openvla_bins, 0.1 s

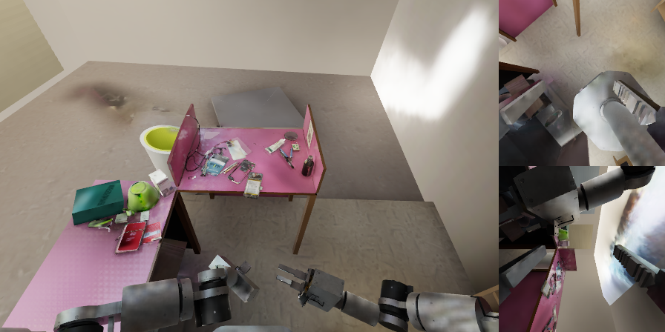R 92 304 672, -91 -30 29, -1 -69 -73, 78. L -17 384 807, 25 44 86, 75 48 -46, 78. Base. Camera 957, -1 -68 -73

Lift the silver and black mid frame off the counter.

128 128 128 128 128 128 254 128 128 128 128 128 128 254 132 128 128
